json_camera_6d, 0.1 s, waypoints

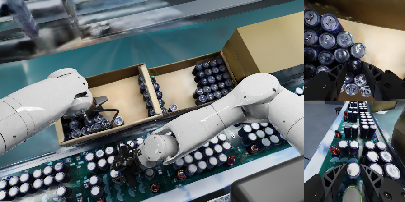R -139 274 733, -70 52 50, -31 -84 44, 35. L -223 44 729, -8 25 97, 88 -43 19, 42. Camera 834, 0 -46 -89
{"right": {"position": [-0.139, 0.274, 0.733], "rotation": [-0.645, -0.149, -0.750, -0.312, -0.844, 0.436], "gripper": 0.035}, "left": {"position": [-0.223, 0.044, 0.729], "rotation": [-0.462, -0.867, 0.183, 0.883, -0.432, 0.185], "gripper": 0.042}}

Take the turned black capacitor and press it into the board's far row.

{"right": {"position": [-0.138, 0.275, 0.736], "rotation": [-0.657, -0.149, -0.739, -0.302, -0.846, 0.440], "gripper": 0.046}, "left": {"position": [-0.224, 0.044, 0.728], "rotation": [-0.466, -0.866, 0.183, 0.881, -0.434, 0.188], "gripper": 0.000}}
